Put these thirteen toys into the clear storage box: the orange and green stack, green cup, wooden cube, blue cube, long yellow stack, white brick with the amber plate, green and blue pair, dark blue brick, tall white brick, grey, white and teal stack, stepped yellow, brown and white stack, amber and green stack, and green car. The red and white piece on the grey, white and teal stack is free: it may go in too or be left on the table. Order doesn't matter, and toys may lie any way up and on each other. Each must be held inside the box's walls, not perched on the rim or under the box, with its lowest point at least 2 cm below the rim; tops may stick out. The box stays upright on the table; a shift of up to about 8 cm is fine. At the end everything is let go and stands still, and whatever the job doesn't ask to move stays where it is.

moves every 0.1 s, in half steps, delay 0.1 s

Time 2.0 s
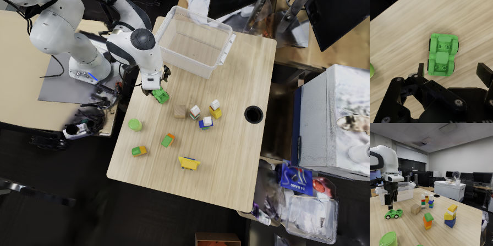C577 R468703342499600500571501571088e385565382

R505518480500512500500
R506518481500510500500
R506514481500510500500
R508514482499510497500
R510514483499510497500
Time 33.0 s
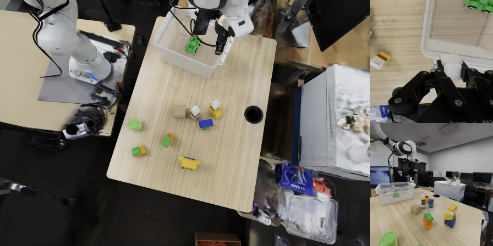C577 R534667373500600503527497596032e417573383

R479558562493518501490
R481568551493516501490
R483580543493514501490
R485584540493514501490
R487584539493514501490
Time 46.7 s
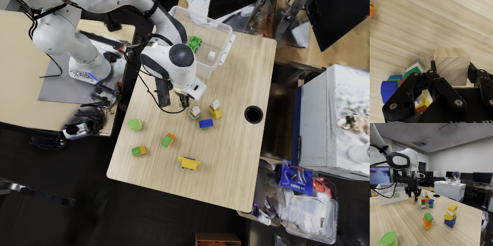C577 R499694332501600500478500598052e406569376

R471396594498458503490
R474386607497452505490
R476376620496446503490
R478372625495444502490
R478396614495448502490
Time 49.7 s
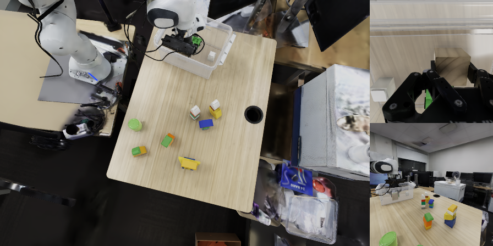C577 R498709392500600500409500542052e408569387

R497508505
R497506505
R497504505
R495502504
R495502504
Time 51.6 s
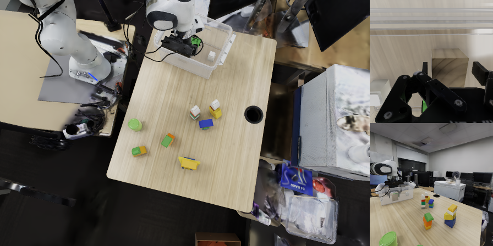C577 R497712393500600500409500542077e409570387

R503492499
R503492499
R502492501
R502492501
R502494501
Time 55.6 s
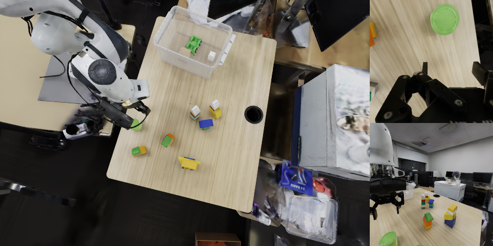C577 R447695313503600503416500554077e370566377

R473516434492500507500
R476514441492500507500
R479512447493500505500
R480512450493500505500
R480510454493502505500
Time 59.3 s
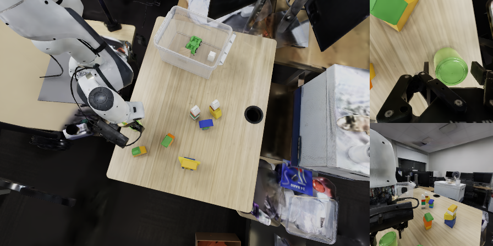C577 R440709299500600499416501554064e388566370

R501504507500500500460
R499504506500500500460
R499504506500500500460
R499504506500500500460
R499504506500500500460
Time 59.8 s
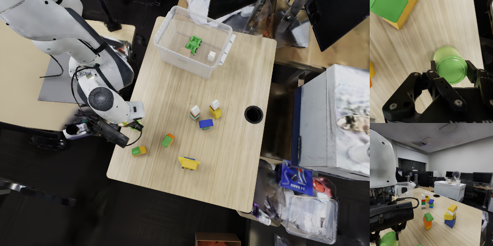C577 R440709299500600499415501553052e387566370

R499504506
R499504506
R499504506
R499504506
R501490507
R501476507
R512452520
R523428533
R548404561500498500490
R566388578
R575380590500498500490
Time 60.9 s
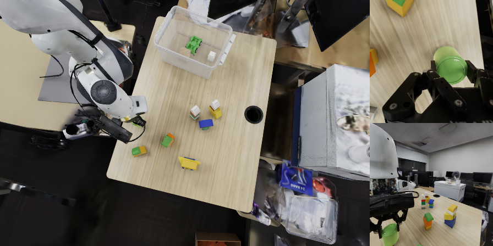C577 R447701306501600500414500551052e380566373

R578378594
R576380593496498503490
R575382590
R574384589495500504490
R574386589495500504490
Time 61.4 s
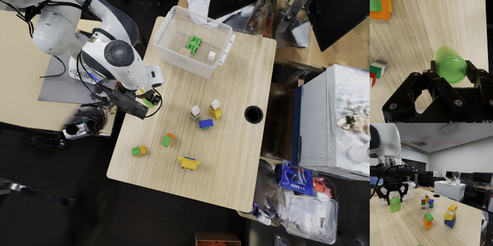C577 R464682325502600501412501548052e370566378

R566400578
R558414569
R554436563498504503490
R554452560
R556468564497502505490
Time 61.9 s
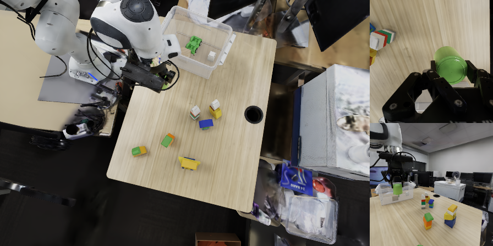C577 R477668340503600501411502545052e369566380

R561480564499502506490
R563488563498502508490
R566492562498504508490
R568494563496504507490
R569492561496504507490
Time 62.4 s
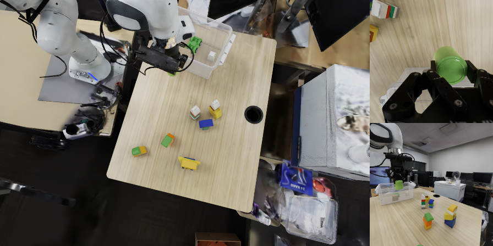C577 R488667354503600501410502543052e375565380

R570492562497504505490
R572492563497504505490
R570494562497504505490
R572496563497504505490
R574496564497504505490
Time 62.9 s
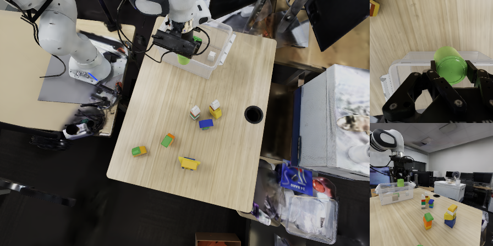C577 R500666367503600501409502541052e385565381

R574498564497504505490
R568518559497504505490
R561536550497504505490
R547562535497504505490
R540580522498504503490
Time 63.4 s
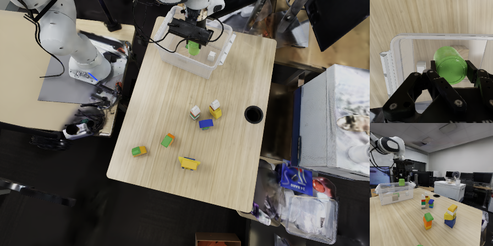C577 R510671379501600501408501539052e396566383

R532584513496506503490
R524590506496506503490
R517592507497506501490
R510588506
R504588505
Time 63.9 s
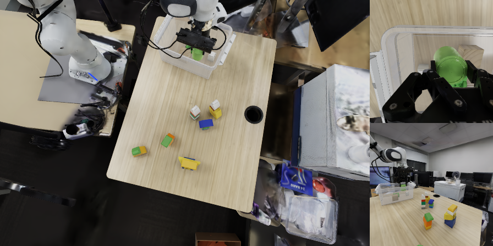C577 R515687380500600500408500539052e407569385

R503582504
R500560504
R500552504
R500544504
R498540503
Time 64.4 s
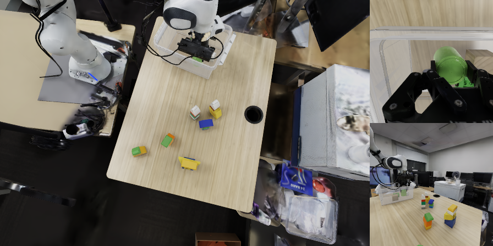C577 R515700381500600499408501540052e414572386

R498530503
R498526503
R498522503
R498520503
R496520503
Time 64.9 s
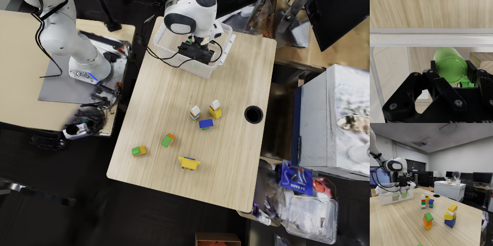C577 R515705381500600499409501540052e417573386

R496520503
R496520503
R498518503
R498514503
R498510503
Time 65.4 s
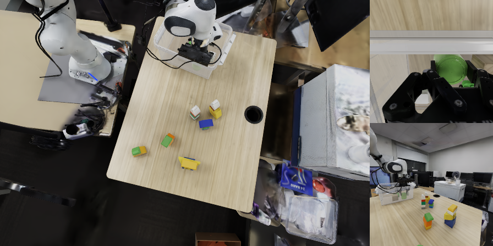C577 R515708380500600499409501541052e419574386

R498506503
R498506503
R498506503
R496506503
R496506503
R496506500
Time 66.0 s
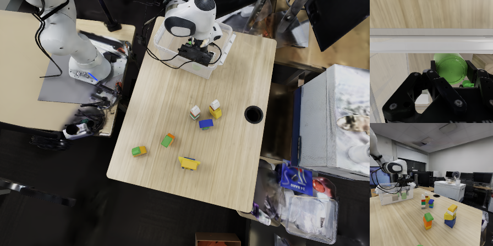C577 R515708381501600499409501541052e419574386

R496504500
R496504500
R496504500499502502515
R496504500499502502515
R496504500499502502515
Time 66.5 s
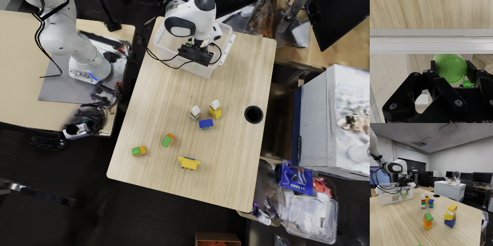C577 R515708381500600500409501541058e419574386

R497502501500502500509
hold
R502496497
R501494498
R501494498
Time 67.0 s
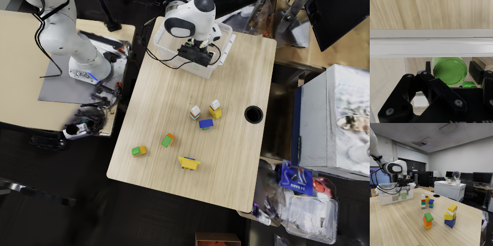C577 R515709381500600500409500541068e419574386

R500494500
R500494500
R500496500
R500476500
R500458500
R498422495
R494394490501502503500
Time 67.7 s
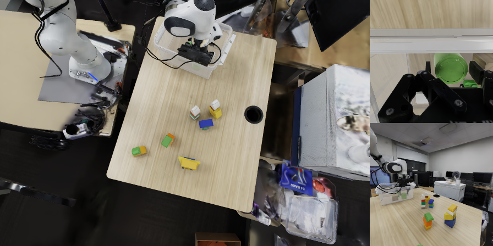C577 R516706381502600500409502542068e416573386

R490364474500508504500
R488346459498512503500
R487360445498514503500
R485382437495516504500
R485426420495520504500
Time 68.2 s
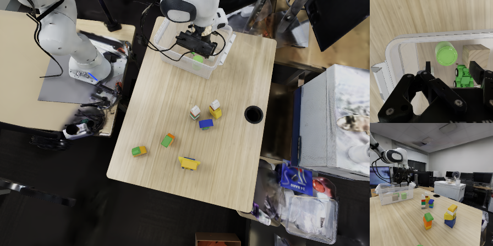C577 R515681376502600502412501548068e406568384

R485460409494526506500
R486486398496528507500
R487498392496530507500
R489502393496530507500
R492504395496530507500
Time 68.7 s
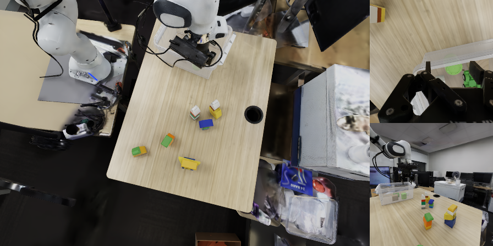C577 R512676359503600501423501563068e401567381

R493508398496530507500
R497510400496530507500
R498512398497530505500
R499514396497530505500
R501514395499530506500
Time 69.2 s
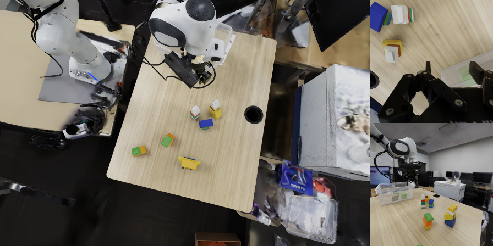C577 R510676341502600500437501577068e403568378

R503514396499530506500
R505514397500530504500
R506514400500530504500
R505514402502532505500
R506514400502532505500
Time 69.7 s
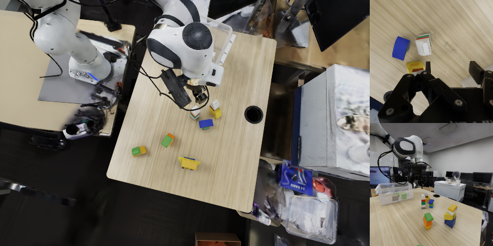C577 R508678322502600499453502588068e407570375

R506514400502532505500
R504514399502532505500
R502516398502532505500
R503516401502530505500
R504516399502530505500
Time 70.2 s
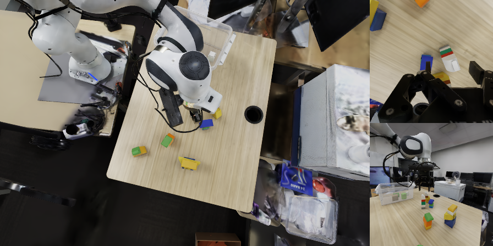C577 R506679304502600499472502596068e413573370

R504514399502530505500
R504514399502530505500
R504514399502530505500
R505516397502532505500
R505516402502530505500
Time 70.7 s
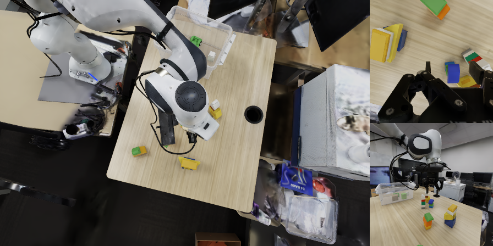C577 R505681286503600498491502600068e420577364

R505516402503530506500
R506516400503530506500
R505516402502528505500
R508514429502518505500
R509514439502516505500
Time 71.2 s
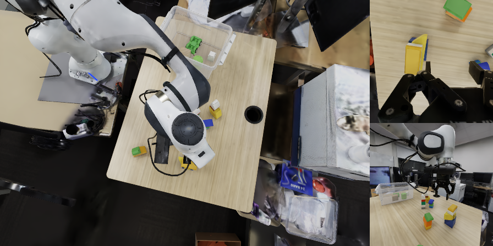C577 R503682269502600499510501600068e425583358

R511512447502514505500
R510510449502514505500
R507510458502512505500
R507510463502510505500
R507510467502508505500
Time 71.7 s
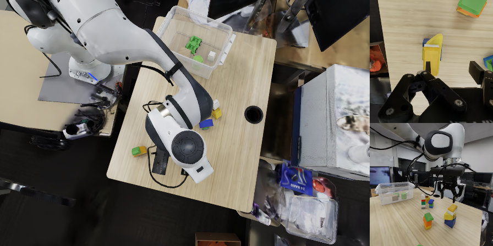C577 R503683261502600499518501598068e428587353

R507510472502508505500
R506510473503506504500
R505510475503506504500
R504510477502504505500
R504508477502506505500
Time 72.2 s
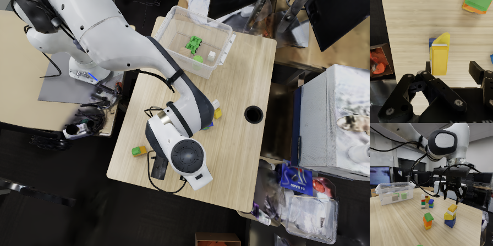C577 R503683257502600499523501597068e430590351

R506508481502504505500
R508508486
R508508491
R506510494
R505508496
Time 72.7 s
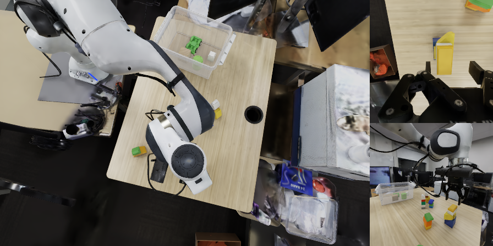C577 R503683255502600499525500597068e431592349

R505508496
R505506496
R504504497
hold
hold
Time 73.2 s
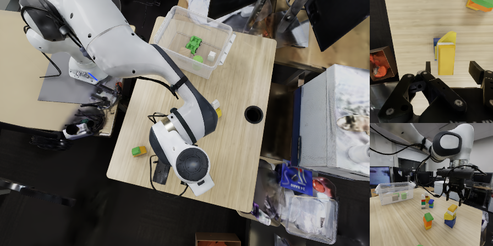C577 R504685254500600500524500597068e432594348

R498496503
R498496503
R498498503
R498498503
R498498503
R498498503
R498498503
R498498503
R498498503
R498498503
R498498503
R498498503
R498498503
R498500503
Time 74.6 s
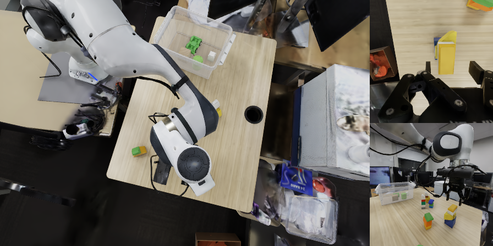C577 R504684254500600499524501597068e432594349

R498500503
R496502503
R498502503
hold
hold
hold
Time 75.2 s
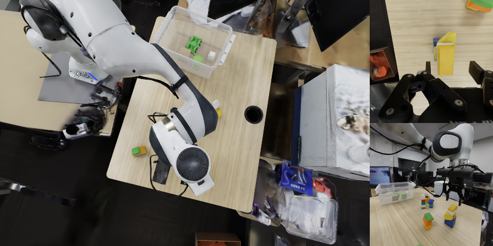C577 R503684255499600500525500597068e432594349

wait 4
R499520497
R500540496
R500568496
R504588493
R504584489
R505574487
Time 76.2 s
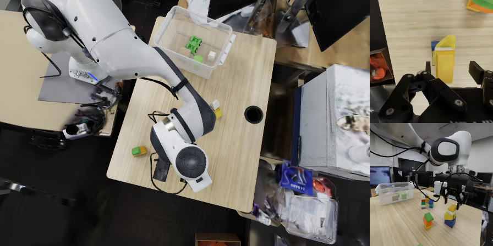C577 R503693257499600500525500597068e433594349

R504560484
R505544482
R505534482
R507524483
R507516483
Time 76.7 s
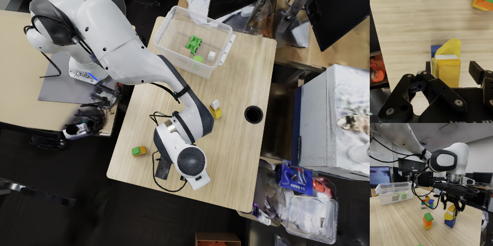C577 R503700257499600500526500597068e435597348

R507514483
R505512482
R505512482499498497460
R505512482499498497460
R504512484499498497460
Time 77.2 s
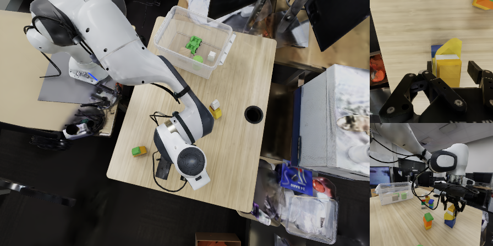C577 R503701256499600500526500597054e435597348

R505508487498498499460
R505504491500498500460
R506504494500498500460
R505504496500498500460
R504504497500498500460
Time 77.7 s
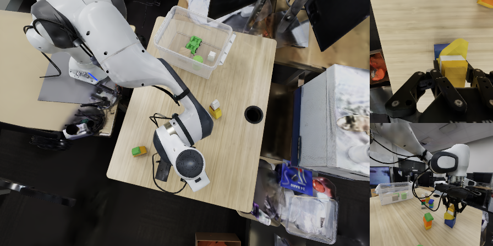C577 R503702255500600500525500597043e435598347

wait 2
R499504502
R499504502
R498490503
R497478505
R496452523502496501490
R496428539502490501490
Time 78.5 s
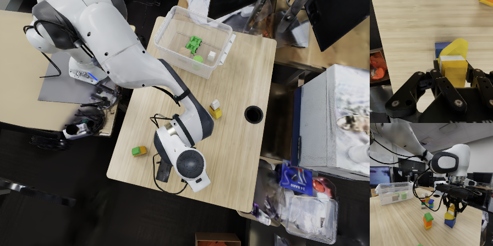C577 R504701254501600499524501597043e435597347

R493402578501480503490
R487382614501472503490
R478402605500476504490
R467402624500474504490
R457402634500470504490
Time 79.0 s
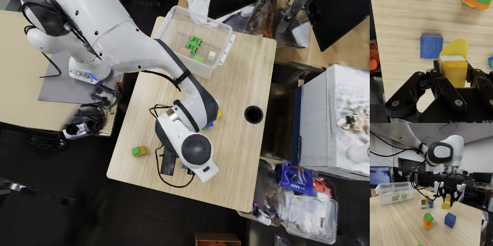C577 R508688265502600499511501599043e431589354

R455402647500464504490
R456422620501472503490
R454422623501472503490
R452442615501474503490
R452456618500472504490
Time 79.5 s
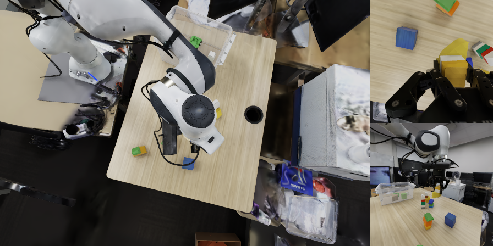C577 R508675284502600500493500600043e421579363

R454470623500470504490
R454480623498468503490
R455486621498468503490
R457486618497470501490
R459488614496470500490
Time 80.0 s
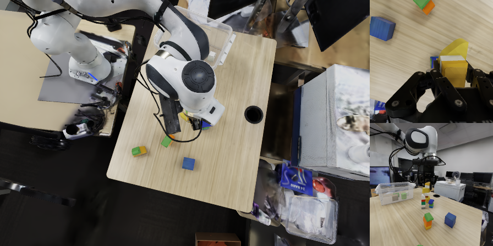C577 R506673304500600502475498597043e413573370

R461488611496470500490
R461488611496468500490
R461488611496468500490
R461488607495468497490
R461490607495468497490
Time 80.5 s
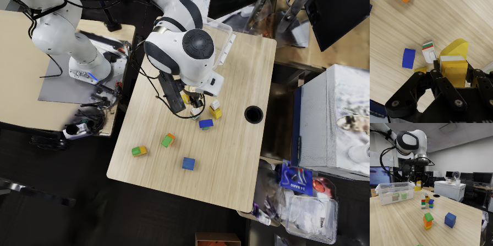C577 R505673323499600502458498591043e405569375

R461490607495468497490
R460490604495470497490
R462490605495470497490
R461490602494468499490
R462490600494468499490
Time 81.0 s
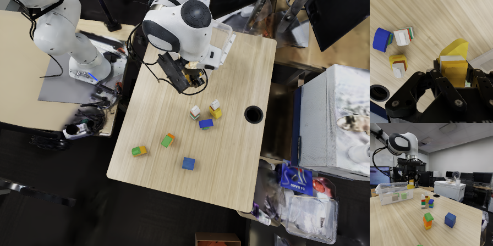C577 R504672342499600502442498582043e399567379

R463492599495468497490
R463492599495468497490
R464492597495470497490
R464492597495470497490
R465492595493468496490
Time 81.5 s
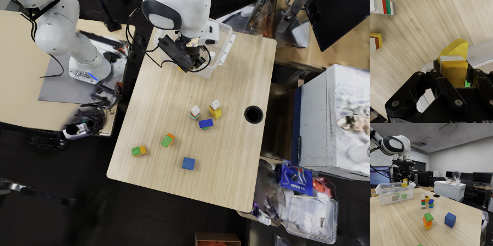C577 R504672361498600502428497570043e394566382

R466492593493468496490
R466494593493468496490
R465494591495468497490
R466494589496468495490
R468508585496470495490
